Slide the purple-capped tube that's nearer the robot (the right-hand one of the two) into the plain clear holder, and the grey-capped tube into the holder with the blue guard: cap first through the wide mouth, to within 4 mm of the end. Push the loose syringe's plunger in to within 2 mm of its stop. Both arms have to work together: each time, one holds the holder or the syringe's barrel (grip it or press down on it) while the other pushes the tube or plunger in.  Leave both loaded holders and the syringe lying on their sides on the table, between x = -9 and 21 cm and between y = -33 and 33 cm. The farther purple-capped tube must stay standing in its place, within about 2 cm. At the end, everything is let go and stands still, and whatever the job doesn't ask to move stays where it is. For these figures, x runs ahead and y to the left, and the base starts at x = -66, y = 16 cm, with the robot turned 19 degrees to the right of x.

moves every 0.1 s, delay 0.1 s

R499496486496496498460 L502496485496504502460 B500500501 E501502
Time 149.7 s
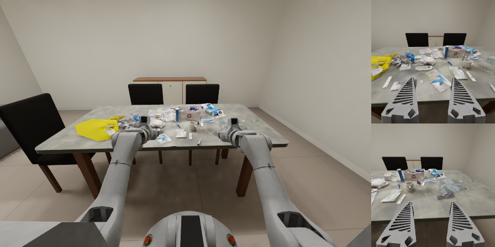C527 R560614442498543590600501502118e551593284 L447614443500544590600499500119e436592287 E500527

R498492472491492496460 L504493471491508504460
R498491469490492495460 L503491468491508505460
R498489469491491495471 L503490468491509505471
R497489467491490495478 L505489466490510504478
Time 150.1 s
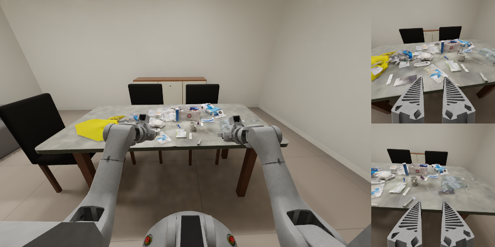C527 R558612432492553585599497512059e558593285 L449613433506554584599503490059e430590287 E500527

R501490469494490496495 L501489469491509504495
R501493483495495497500 L498493483495504503500
R506495479492496495500e580473515 L492493475493506505500e431450503
R507492470489493494500e591458518 L491492463490509506500e426436502
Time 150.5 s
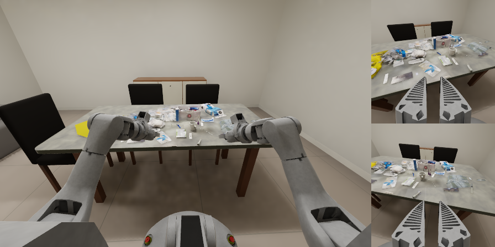C527 R555609423483558580597496524044e573592286 L454610424515560579598503479044e415582289 E500527

R510489462488490493500e591452516 L490489459489510507500e432431501
R513486454487488493500e590444512 L489487454488512507500e438427499
R516484449486487493500e585438508 L487485452488513507500e445425496
R518483452488487493500e572440504 L485484458490512506500e458433493
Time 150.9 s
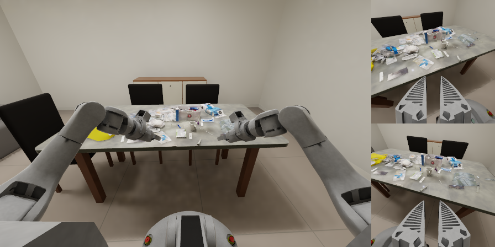C527 R551608413476567570593495536044e594582290 L457608410523570568593504464044e397565289 E500527

R519482457490488494500e560442499 L483482469494510505500
R517481468493489495500 L496484469494511503500
R507484473494490498500 L500489468494511502500e484457491
R503487470495487497500 L498486470496513503500
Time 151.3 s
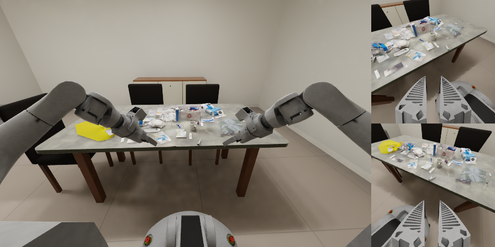C527 R554602395467578553584498555044e615561290 L456603393531579553585502447044e385543286 E500527

R501488468496484496500 L500486469496515503500
R504490481498490497500 L500491479497510503500
R502493491501491495500e515475493 L498493490502510505500
R499498492503486492500e515474492 L501496492504514507500e495472493
